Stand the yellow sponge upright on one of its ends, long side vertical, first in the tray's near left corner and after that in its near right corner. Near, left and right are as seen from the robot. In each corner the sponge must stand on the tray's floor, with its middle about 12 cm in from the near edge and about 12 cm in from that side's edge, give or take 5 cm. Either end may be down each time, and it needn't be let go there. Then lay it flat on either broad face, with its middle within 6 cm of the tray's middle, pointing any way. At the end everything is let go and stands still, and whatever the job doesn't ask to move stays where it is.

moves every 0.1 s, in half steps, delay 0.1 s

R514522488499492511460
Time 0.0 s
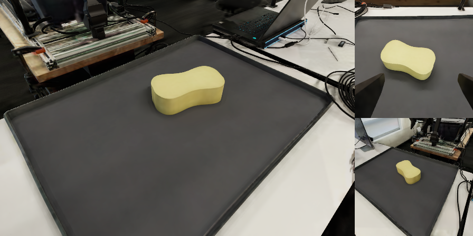C545 R478546414552562441425500434086

R528540479495484522460
R543562466492476533460
R550570460491472537460
R553576456491470539472
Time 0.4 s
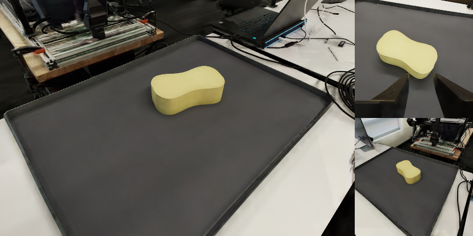C545 R485558408547570447437484424016

R553574456491470539484
R553572456491468539500
R551574458493468539500
R551574458495466536500
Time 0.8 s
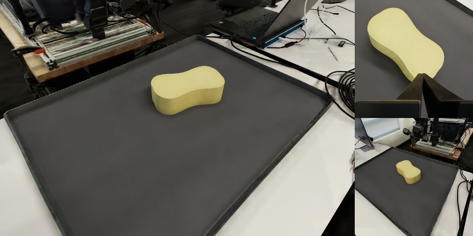C545 R494572401539579452459468414000

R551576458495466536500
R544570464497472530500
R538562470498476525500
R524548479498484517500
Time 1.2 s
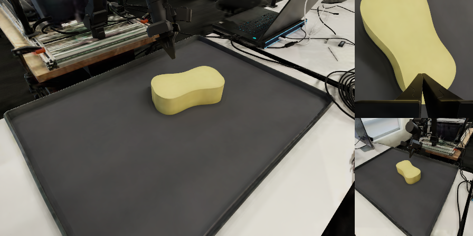C545 R504589393529586459490460409000

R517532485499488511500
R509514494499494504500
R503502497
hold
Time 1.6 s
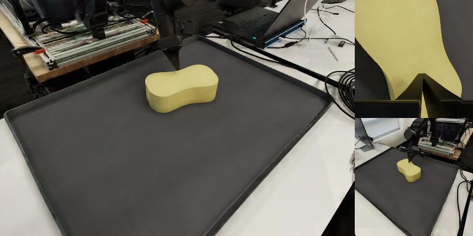C545 R506594391526588460497459409000

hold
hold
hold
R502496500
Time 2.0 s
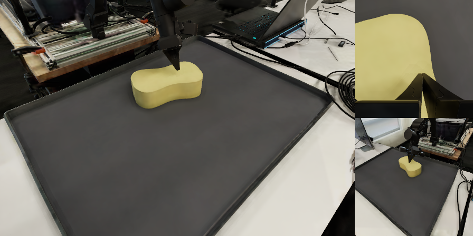C545 R506594391526588460497459409000

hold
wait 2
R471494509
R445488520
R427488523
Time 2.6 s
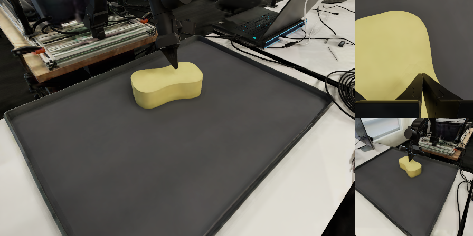C545 R500592393526588460497459409000

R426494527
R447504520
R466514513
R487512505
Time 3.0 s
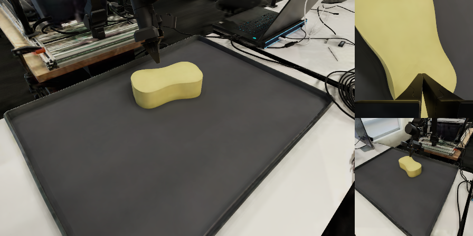C545 R489592397527588460497459409000

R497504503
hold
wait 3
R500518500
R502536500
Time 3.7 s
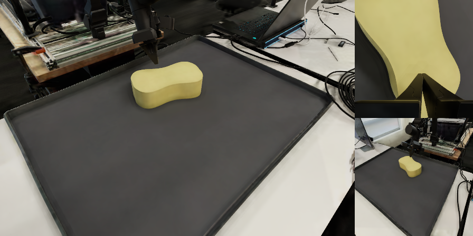C545 R489593397527587460497459409000

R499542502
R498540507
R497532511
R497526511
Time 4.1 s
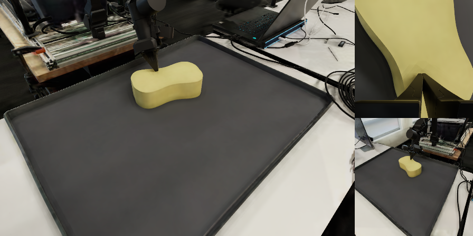C545 R489600398527587459497459409000

R495518512
R495516514
R491508521
R489504530
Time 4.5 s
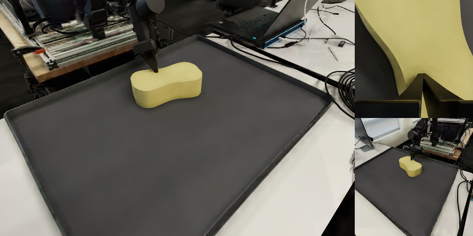C545 R488601399528586457496457410000

R487506536
R485506537
R485510537
R485512537
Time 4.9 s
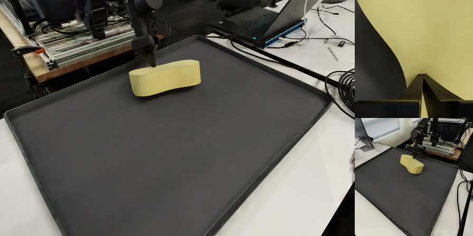C545 R486601406528586458497457410000

R486516535
R488518532
R487522530
R487524528
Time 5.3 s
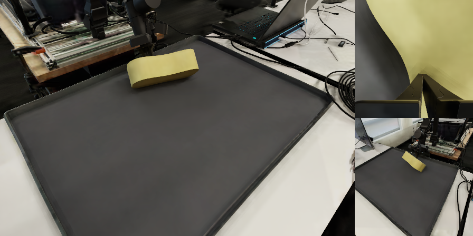C545 R483604413528587459497458409000

R486514533
R485500537500496500500
R485474537503492503500
R485452539503490505500
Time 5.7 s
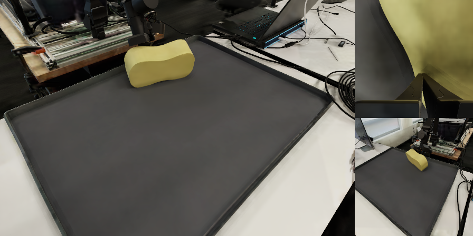C545 R480604420528587460499459409000

R490432532510488514500
R492422525514484521500
R510420508518480529514
R530428495520478530509
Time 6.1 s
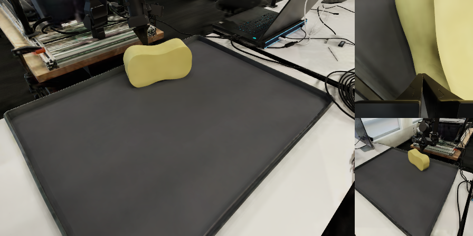C545 R479589424519594471514468406001

R552448478522478529540
R564464467521480528540
R561482466516484521540
R554490470512486515540
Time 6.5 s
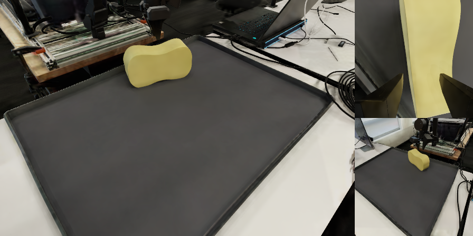C545 R491581419504599486531486406061

R542496477509490510525
R529500482506494507515
R515500492
R503502497
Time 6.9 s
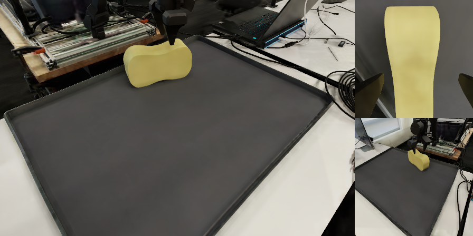C545 R497582415499600491536492407086

hold
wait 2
R495522503503500505500
R491542504509498510500
R489554505509498510500
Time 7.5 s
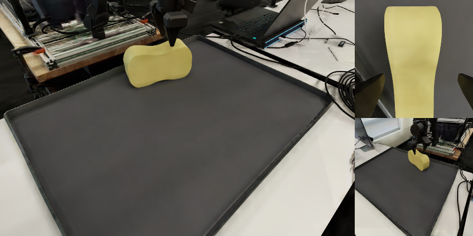C545 R496585416496600493537495407085

R488554503509498510500
R490550502506498507500
R494544501503500505500
R498532500
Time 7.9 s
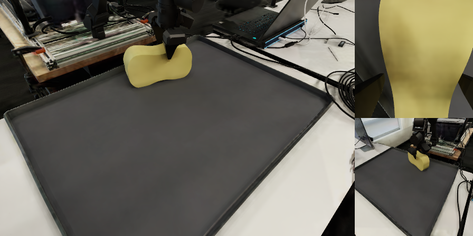C545 R494595416491600498538501408085

R498522499
R500512500500500502494
R500506500502500501494
R500500500500500500489
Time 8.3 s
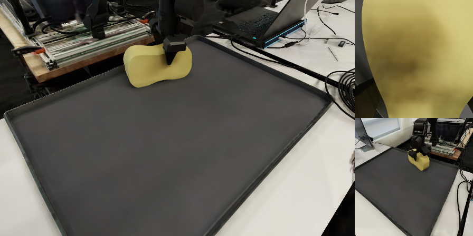C545 R494598416491600498538502408079

R498500500500500500489
R500502500500500500494
R500502500500500500489
R498502500500500500489
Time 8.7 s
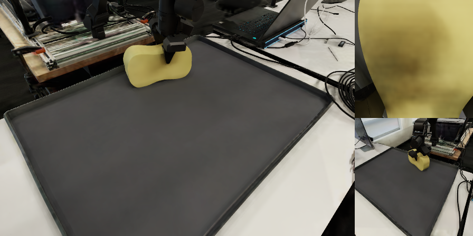C545 R494598417490599499538503408060

R500500500500500500489
R500500500500500500489
R500500498500500500494
R500502500500500500489
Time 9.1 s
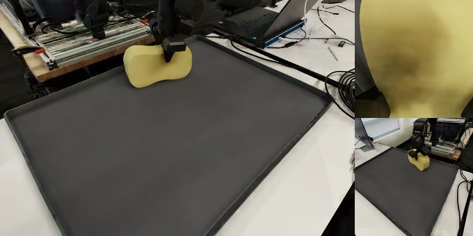C545 R494598417490599499538503408054

R500502500500500500494
R503474505497502497494
R506446509494504491494
R525424525482512471505
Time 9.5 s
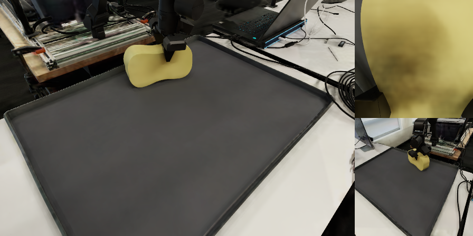C545 R494594417493600496537499407053

R536416542474520455500
R546428552473522443500
R547444554476522438500
R545460557483522432500
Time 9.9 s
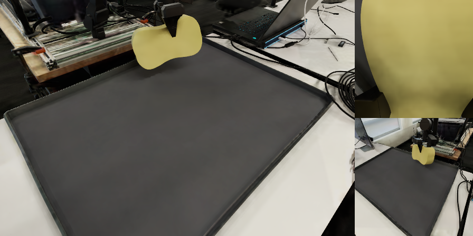C545 R501581425520596480522476405053

R545466557488520429500
R545472557496516429500
R546478558500512428500
R546486558506508426500
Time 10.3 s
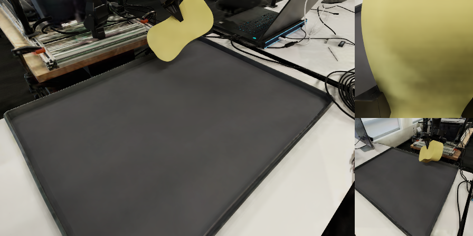C545 R512574438563570467490465407053

R543490557508506428500
R542498553513502429500
R541506554516498432500
R532518545518496442500
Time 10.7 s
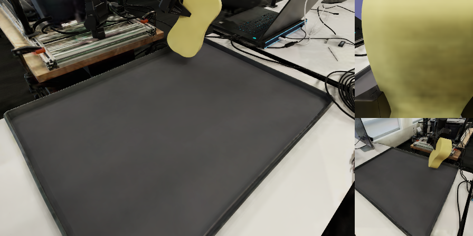C545 R521573448589534469474482405053

R527526541516494448500
R520540528511494464500
R514544521508494475500
R506536509505498488500
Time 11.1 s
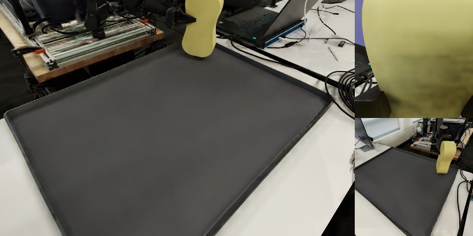C545 R525580455596511474474497403053

R501530504
R500516502
R500508502
hold
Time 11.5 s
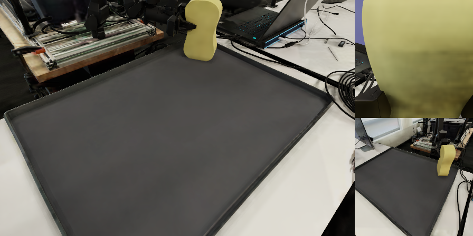C545 R525584455596510475475499403053

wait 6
R483486484500504500500
R467472469500510500500
R436466442500520500500
R414468421500528500500
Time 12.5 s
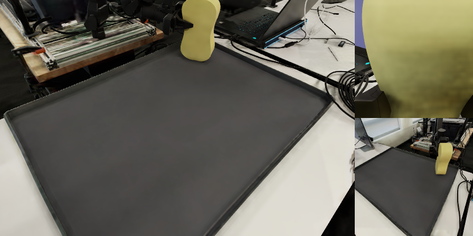C545 R519579450594510469469499405053

R402474409500534500500
R403476411500534500500
R401480412500536500500
R401482412500538500500
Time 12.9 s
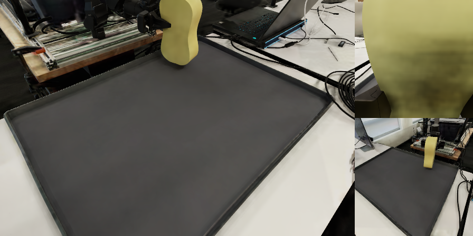C545 R499574431584510446446499416053

R401486412500540500500
R401486412498540500500
R399488410498540499500
R399492412500540500500
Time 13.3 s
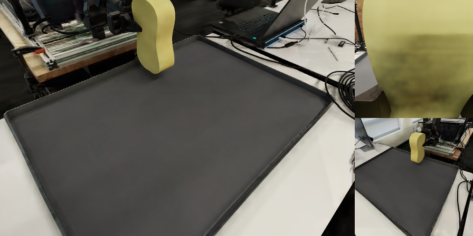C545 R482572415568510428427499431053

R399492412500542500500
R403492411500540500500
R401496410500538500500
R399500412500538500500
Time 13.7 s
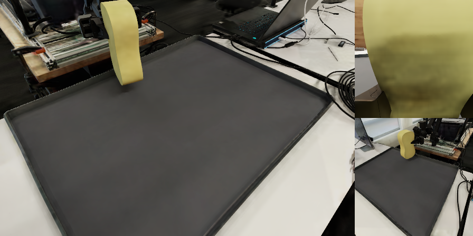C545 R459571395542510410409499458053

R399502412498536500500
R401504412498534500500
R401508412498532500500
R404514415500530500500
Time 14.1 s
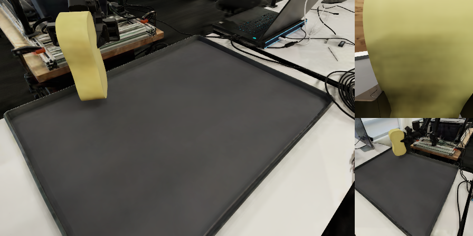C545 R439573377520510402402499480053

R418522428500524500500
R428526438500518500500
R449536455498512500500
R465540470498508500500
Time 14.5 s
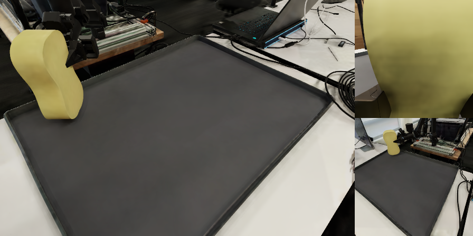C545 R424579365505510401400499494053

R484534486
R492524494
R500512498
R500506500
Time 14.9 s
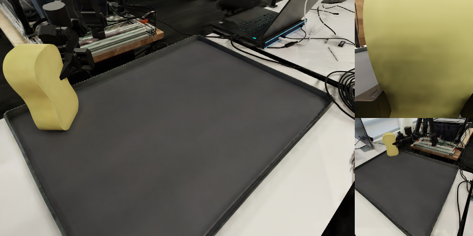C545 R422584363504509400400499496053

hold
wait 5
R508480500503500495500
R516456500504498491500
R550444502510490473500
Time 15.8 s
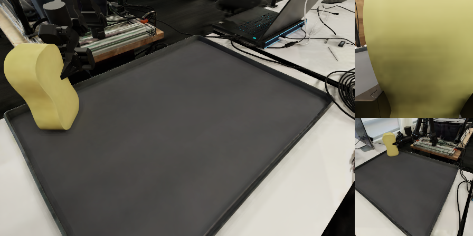C545 R424581363505512401400501495053

R581442502513484455500
R598460502519482446500
R602476503521482445500
R602490503525484446500
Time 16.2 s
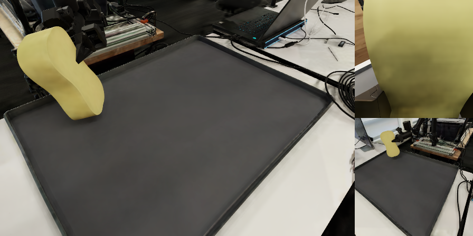C545 R442574363520520404407535488053

R602496503528486447500
R604504504530488449500
R604510504533490450500
R606514502535492452500
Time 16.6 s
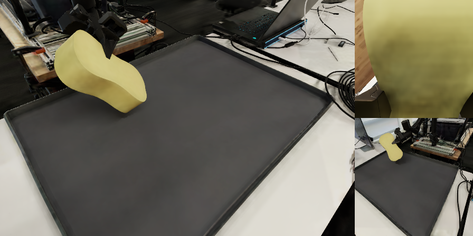C545 R462575364536530411426567493053

R601518501536494454500
R602526503538496455500
R604532504541498457500
R600538503540500461500
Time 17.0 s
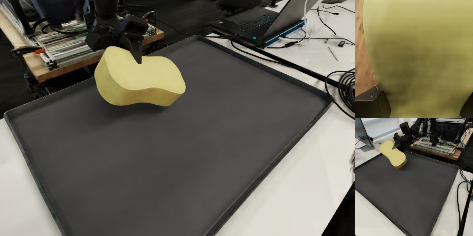C545 R483581365548539422450586512053

R596544502538500463500
R579548502532502471500
R566548502527502477500
R544548501519502485500
